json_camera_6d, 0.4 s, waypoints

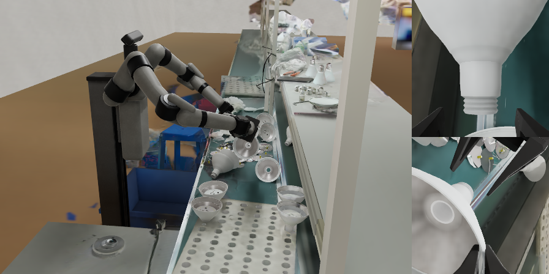R 194 -13 1830, 20 25 95, 42 -89 15, 4. L 194 15 1947, 32 68 -66, -74 61 27, 49. Camera 879, 0 -94 -34
{"right": {"position": [0.194, -0.013, 1.830], "rotation": [-0.885, -0.369, 0.283, 0.421, -0.894, 0.152], "gripper": 0.004}, "left": {"position": [0.194, 0.015, 1.947], "rotation": [-0.587, -0.402, -0.703, -0.743, 0.613, 0.269], "gripper": 0.049}}

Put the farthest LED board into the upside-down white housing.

{"right": {"position": [0.183, 0.031, 1.765], "rotation": [-0.883, -0.303, 0.358, 0.460, -0.711, 0.532], "gripper": 0.000}, "left": {"position": [0.213, 0.001, 2.028], "rotation": [-0.211, -0.500, -0.840, -0.800, 0.582, -0.146], "gripper": 0.050}}
